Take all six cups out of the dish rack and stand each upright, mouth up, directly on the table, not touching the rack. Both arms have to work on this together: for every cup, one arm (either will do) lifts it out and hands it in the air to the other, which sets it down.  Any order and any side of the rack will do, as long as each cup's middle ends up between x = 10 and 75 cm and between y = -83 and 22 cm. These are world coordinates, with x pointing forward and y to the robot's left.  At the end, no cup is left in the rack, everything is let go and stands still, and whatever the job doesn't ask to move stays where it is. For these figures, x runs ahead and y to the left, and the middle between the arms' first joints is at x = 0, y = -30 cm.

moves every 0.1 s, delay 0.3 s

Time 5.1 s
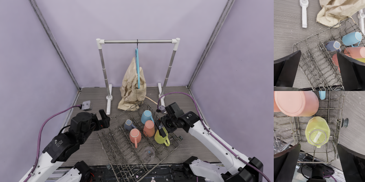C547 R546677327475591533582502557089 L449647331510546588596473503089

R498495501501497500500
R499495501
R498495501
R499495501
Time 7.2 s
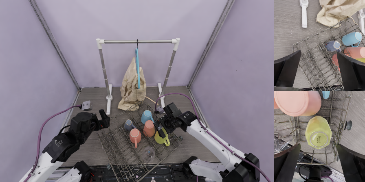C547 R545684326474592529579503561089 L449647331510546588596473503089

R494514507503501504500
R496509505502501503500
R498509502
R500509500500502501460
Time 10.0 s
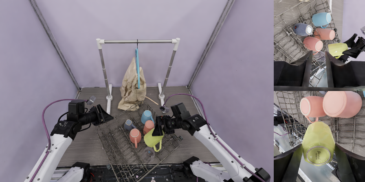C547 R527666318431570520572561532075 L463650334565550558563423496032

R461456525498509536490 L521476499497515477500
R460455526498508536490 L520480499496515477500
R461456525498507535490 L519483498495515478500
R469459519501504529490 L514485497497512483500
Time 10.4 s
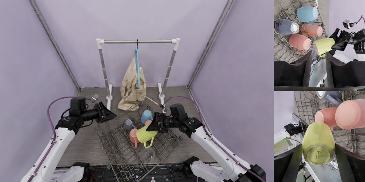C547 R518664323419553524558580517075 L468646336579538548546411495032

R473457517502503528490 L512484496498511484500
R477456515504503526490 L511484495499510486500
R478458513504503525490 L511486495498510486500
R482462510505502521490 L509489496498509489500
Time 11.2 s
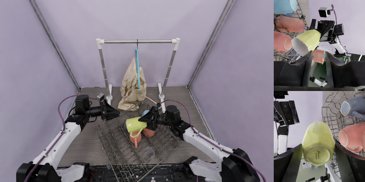C547 R506659332409526531527596498075 L474643338592519533520402500032

R492467508506505517490 L506490494500508491500
R493465508507505517490 L505490493500508492500
R494464509507505517490 L505490493500508492500
R496466508508504515490 L504492493501507494500
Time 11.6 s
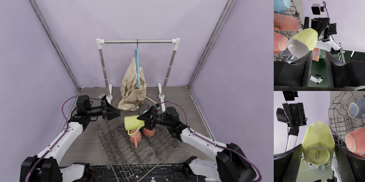C547 R503658333407519533518598494075 L476643338595513529512401503032

R497468506508503512490 L503494493501506496500
R499468504508503510490 L502494493502505497500
R499469503509502509490 L502495493502504498500
R499470502509502508490 L502497494502504499500
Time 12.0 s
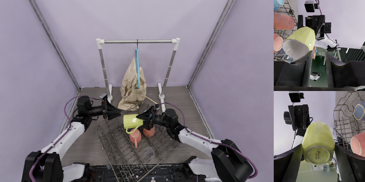C547 R501657334407513535510599491075 L476642338596507526506400505032

R500471502509502508490 L502498495501503499500
R500473502508502507490 L501499496
R500476501508501506490
R500480501507501505490
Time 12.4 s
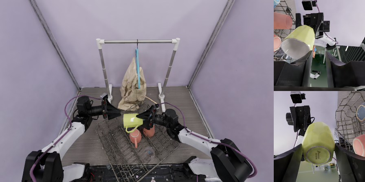C547 R501656335407510536508599491075 L477640337597505523505400503032

R500484500506501503490
R500489500504500502490
R500494500
R500498501
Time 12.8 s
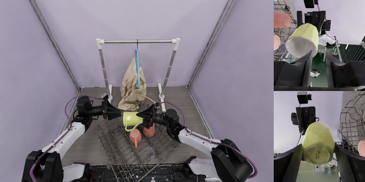C547 R501651335407504537503600496075 L477640336598504522504400502032

hold
hold
L502499497
L503498494
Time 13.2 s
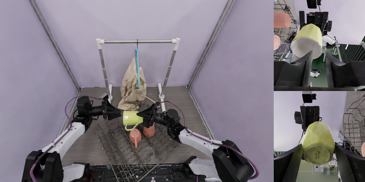C547 R501649335407502537501600498075 L477640336598505522504400503032

L505496491
L505494489
L510494493
R500503500 L516497498
R500504500 L523499502499497501500
R500504500 L527500505499497501500
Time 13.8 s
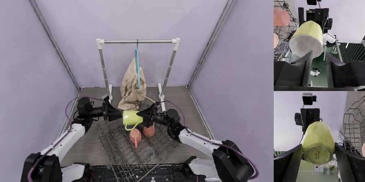C547 R501648335407501537501600499075 L479639332598504520504400501032

R500503500 L522499508500496501500
R500503500 L517499510500495501500
R500502500 L509495512502494500468
L505493511502495500468
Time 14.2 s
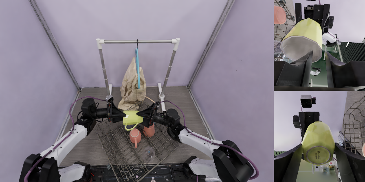C547 R501649335407502537501600498075 L487640330598506517505400503032

L503492510503496499480
L502495508500497500489
L502496508500497500489
L503496508500497500490
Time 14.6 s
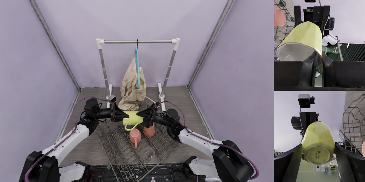C547 R501649335407503537501600496075 L489640331598505519505400502011

R500499500502500500514 L503496508500497500490
R500500500502500500514 L502496508500497500490
R505500500502500500513 L497496507500494501490
R510501501 L490496500501494501493
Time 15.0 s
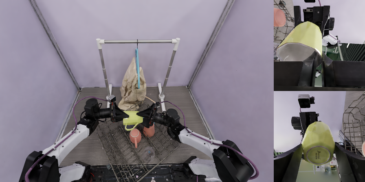C547 R501649335407503537501600496075 L489640331598505518505400502011

R519502500499501497500 L477498496503493506493
R527503498499500494500 L464500494504492511493
R527507494498500488500 L453505490505494516493
R522515488496500482500 L451508486506496520493
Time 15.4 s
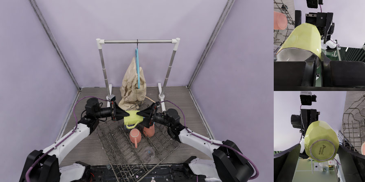C547 R502649335407501536502600500089 L489641334596508526507400506008

R512524487492498481500 L463506482506500517493
R508538484488499478500 L465508476506503517493
R508548483485500475500 L464509473507505517493
R507549483484501476500 L466505475507505514493
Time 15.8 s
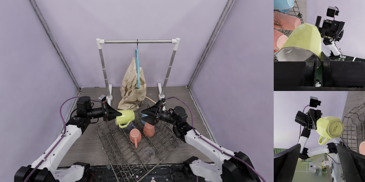C547 R509641334408502538508599513089 L474643336589525538524403509008

R508545480486501475500 L463505476508505515493
R508545477487501474500 L463507474507506515493
R509544479487502476500 L468505476506506512493
R511545477488503475500 L467506477505506513493
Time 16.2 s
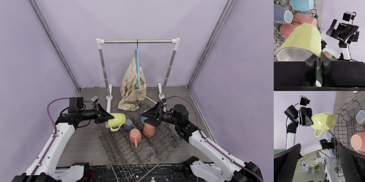C547 R510645331409517537524596512089 L463648332582542540542410509008

R512546476488503474500 L467507477505507513493
R512544478489503475500 L471504479505507511493
R514543477489503474500 L468504480505507512493
R516544477490504472500 L468505479505508513493
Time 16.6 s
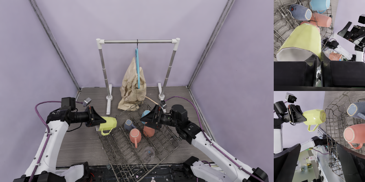C547 R510649325413532537539591513089 L451652328572556540558419509008

R516542477490504474500 L472503482505507511493
R517541476490504473500 L470504482504507512493
R520541476491505472500 L469505482504508512493
R520540478491505474500 L473503485503507510493
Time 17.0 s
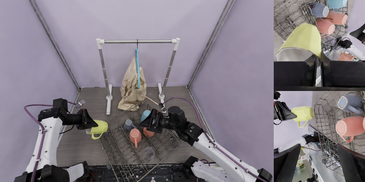C547 R509653320419546537554583514089 L438656324562568539572431507008

R521540477492505472500 L470505485503507512493
R523542477492505471500 L470506484502507513493
R523540479492505472500 L473505486502506511493
R524541478492505470500 L469506486501506513493
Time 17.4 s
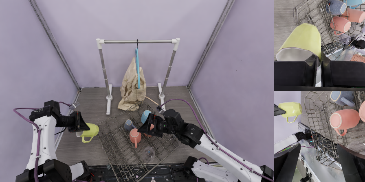C547 R510656315426556537565575515089 L428659320553577537581442506008

R526543479493506469500 L467507486500507514493
R527541481493507470500 L471506488500506512493
R528540479494507470500 L468508487499506513493
R530539480494508469500 L467510487499507514493
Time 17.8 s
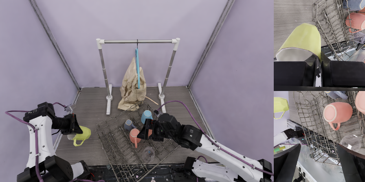C547 R510660309438568538577561518089 L416663316539586533591458504008

R530536482495509471500 L470509489499506513493
R531537482495508469500 L469516490498506515493
R534538482497509468500 L469523492498506517493
R534535485497509470500 L475525493498505514493
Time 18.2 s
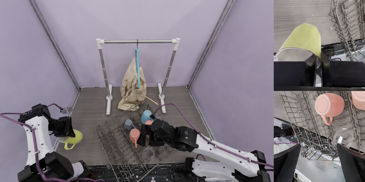C547 R510664304448577538585548519089 L407666313528592528595470503008

R534535487498508470500 L479530492497504514493
R536532492499509471500 L483529494498503514493
R535530494500508471500 L486529496499503514493
R535528494500507473500 L489523498500503512493
